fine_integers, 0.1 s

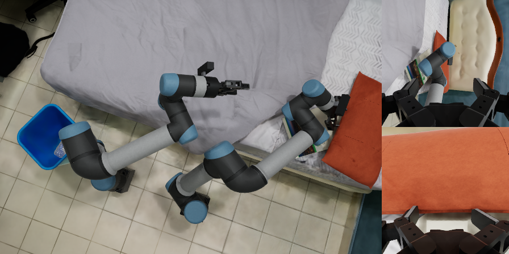R 642 -745 541, -8 -79 -61, -99 10 0, 85. L 532 -240 814, 34 -87 -35, 6 -35 94, 85. Camera 194 -158 1804, 14 5 -99, 32 -95 0
64220,-74545,54094,15787,-17455,7727,8479,53161,-24045,81401,19143,2918,2914,8476

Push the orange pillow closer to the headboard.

63642,-77263,54193,15766,-17467,7713,8497,53158,-24047,81397,19141,2921,2916,8495
